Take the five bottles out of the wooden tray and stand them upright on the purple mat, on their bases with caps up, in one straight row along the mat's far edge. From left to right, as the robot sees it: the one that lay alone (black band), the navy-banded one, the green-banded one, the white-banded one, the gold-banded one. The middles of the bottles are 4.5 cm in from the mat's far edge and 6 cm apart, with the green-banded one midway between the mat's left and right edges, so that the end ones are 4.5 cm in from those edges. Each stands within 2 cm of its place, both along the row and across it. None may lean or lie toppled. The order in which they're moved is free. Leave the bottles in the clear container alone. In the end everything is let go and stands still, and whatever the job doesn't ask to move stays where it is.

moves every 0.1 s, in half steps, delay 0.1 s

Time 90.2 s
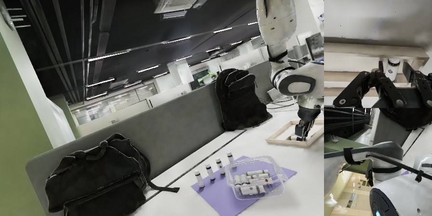C503 R634607436481591537410499456040e623450372

R497508500
R497508500
R500506500
hold
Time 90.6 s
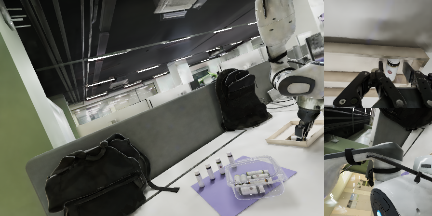C503 R634608436481591538410500456040e622450372

hold
hold
hold
hold
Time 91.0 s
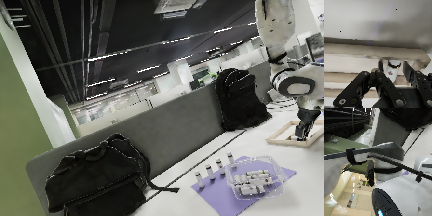C503 R634608436482591537410500456040e622451372

hold
R498498499500500500460
R498498499500500500460
R498496496500500500463
R499496494500500500472
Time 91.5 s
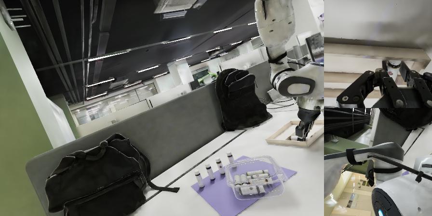C503 R634608436482591537410500456023e622450372

R499480492500500500476
R499466489500500500477
R493432489500500500477
R489398488
R468376489490504502490
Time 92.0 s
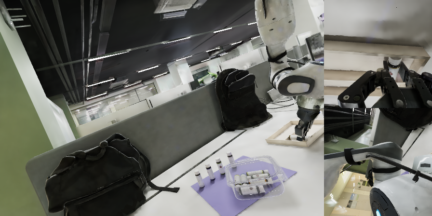C503 R634606436482591538410500456023e622449370

R449370487485510503490
R453392488486510504490
R460420486483514505490
R471446482479518504490
